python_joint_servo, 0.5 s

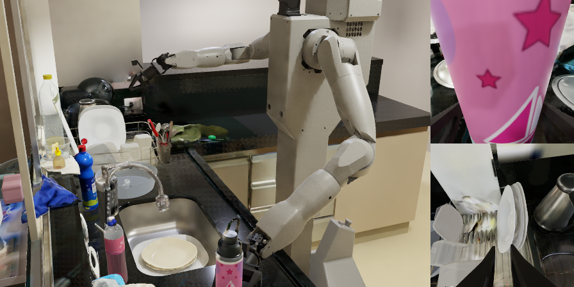R joints -10 -73 12 97 -85 -32 -14, 664 -537 509, 83 3 -56, -3 -100 -9, 18. L joints 10 48 -29 -57 62 -28 -35, 594 727 222, 69 72 -9, 72 -69 0, 89. Torso joints -67. Base. Camera 945 1697 1025, -29 -89 -34, -95 30 0
right.servo_j([-0.170, -1.267, 0.215, 1.685, -1.491, -0.565, -0.239])
right.gripper.move(0.018)
left.servo_j([0.173, 0.843, -0.503, -0.999, 1.089, -0.480, -0.617])
left.gripper.move(0.089)
torso.move(-0.067)
base.move(0.000, 0.000, 0.000)

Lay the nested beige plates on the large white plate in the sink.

right.gripper.move(0.020)
left.servo_j([0.181, 0.840, -0.505, -0.992, 1.089, -0.479, -0.615])
left.gripper.move(0.090)
